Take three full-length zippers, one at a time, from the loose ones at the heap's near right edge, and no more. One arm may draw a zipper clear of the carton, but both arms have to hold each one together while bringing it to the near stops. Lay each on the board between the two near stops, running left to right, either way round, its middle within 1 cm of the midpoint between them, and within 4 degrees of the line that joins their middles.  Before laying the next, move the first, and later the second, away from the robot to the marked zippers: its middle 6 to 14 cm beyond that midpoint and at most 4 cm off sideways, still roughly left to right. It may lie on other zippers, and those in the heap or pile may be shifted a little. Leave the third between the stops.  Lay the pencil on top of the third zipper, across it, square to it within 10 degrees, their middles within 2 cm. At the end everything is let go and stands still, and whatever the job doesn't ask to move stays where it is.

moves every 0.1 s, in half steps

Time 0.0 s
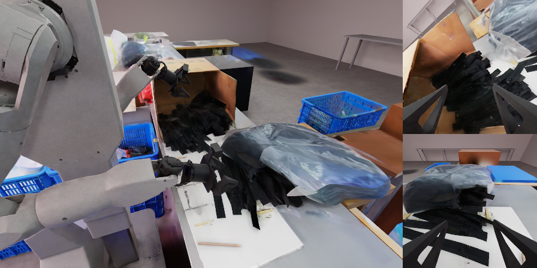C533 R525624376588536532535500406089e374614326 L484594493573562529499543410089e372623425

R492504517494488502460 L502498483507510502460
R483510538488476503460 L504500468514520505460
R478514549482466503465 L503500456519530507468
R477514552480464503485 L499502457523530508489
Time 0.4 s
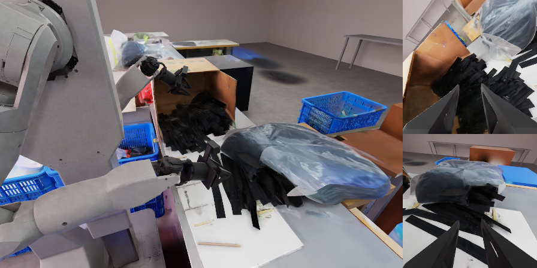C533 R521627383580540544550494414041e378614316 L485594486576561523486550414043e368623429

R477516552478464504500 L499498457525530508500
R480514551478464504500 L500500452523532508500
R480512551480464503500 L501500456523532508500
R482512548480464503500 L501500458523530508500
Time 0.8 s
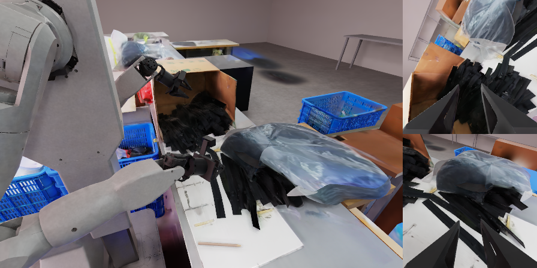C533 R516630393566549557571485431040e389613303 L486593476577562515466560428043e361623438

R482514548480464503500 L503500456523530508500e486500549
R482514548478464502500 L502498454523532508500
R484510548480464501500 L502496454523532508500
R484510548480464501500 L505494457524530506500
